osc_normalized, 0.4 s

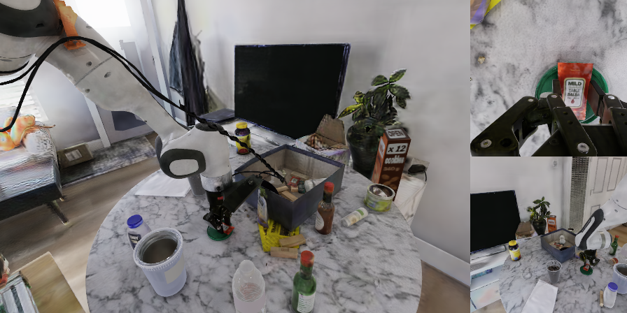R 532 -18 28, 1 0 -100, -100 -8 -1, 34. Camera 170 -426 572, 65 60 -48, 64 -76 -8

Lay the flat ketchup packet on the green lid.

[-0.003, 0.004, -0.035, 0.000, 0.000, 0.000, -0.07]
